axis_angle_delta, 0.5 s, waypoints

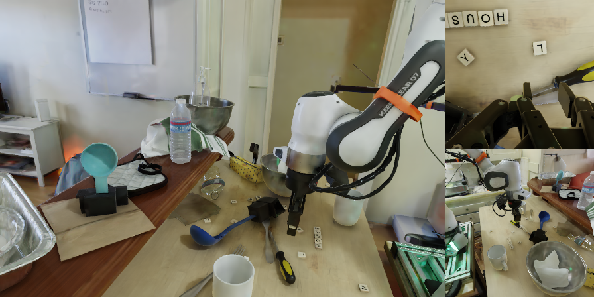R 394 -52 81, 4 1 -100, 6 100 1, 36. Camera 416 598 514, 24 -91 -34, -96 -27 4

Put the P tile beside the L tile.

position: 17.2 -8.5 -3.6; rotation: 0.00 0.17 -0.99 15.3; gripper: 3.6
